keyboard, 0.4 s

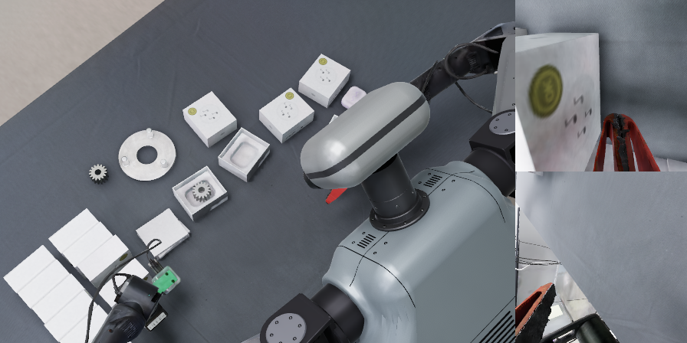R 162 1289 559, -56 61 -56, 21 76 62, 91. L -249 1343 323, -18 97 18, 68 25 -69, 0. Camera 1390, 0 90 43, 100 0 0

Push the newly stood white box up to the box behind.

L> a6 f13 w7
